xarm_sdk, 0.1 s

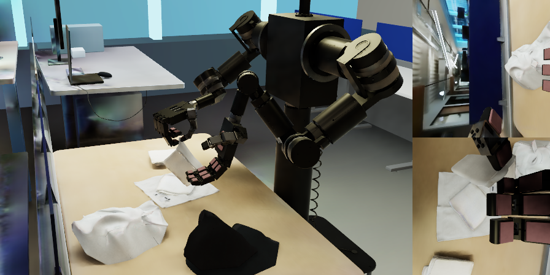R 505 -135 236, 29 83 -48, 71 -52 -47, 0, tips -16 94 159, -29 112 141, -29 102 91, -27 123 69. L 533 238 341, 56 74 -36, -47 65 60, 113, tips -31 -93 164, 44 -213 209, 40 -239 184, 37 -257 151. Camera 1034 1673 948, -32 -88 -34, -94 34 0
right.set_servo_cartesian([505.5, -134.9, 235.8, -135.6, -48.0, 17.7])
right.set_gripper_position(0)
right.move_thumb(-16.4, 93.7, 158.7)
right.move_index(-29.2, 111.8, 141.3)
right.move_middle(-28.5, 101.9, 91.0)
right.move_ring(-26.8, 122.8, 68.9)
left.set_servo_cartesian([532.5, 237.5, 341.5, 121.3, 45.6, 166.4])
left.set_gripper_position(788)
left.move_thumb(-31.2, -92.6, 163.7)
left.move_index(44.1, -213.4, 209.0)
left.move_middle(39.8, -239.5, 183.7)
left.move_ring(37.4, -256.9, 151.3)

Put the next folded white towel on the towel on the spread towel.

right.set_servo_cartesian([495.3, -106.7, 218.7, -135.2, -48.0, 17.8])
right.move_thumb(-16.9, 93.7, 158.7)
right.move_index(-29.7, 111.9, 141.4)
right.move_middle(-28.4, 102.2, 91.3)
left.set_servo_cartesian([532.5, 237.4, 341.4, 121.3, 45.6, 166.5])
left.set_gripper_position(786)
left.move_thumb(-30.6, -92.9, 163.6)
left.move_index(44.6, -213.6, 209.1)
left.move_middle(39.5, -239.4, 183.7)
left.move_ring(37.3, -256.8, 151.3)
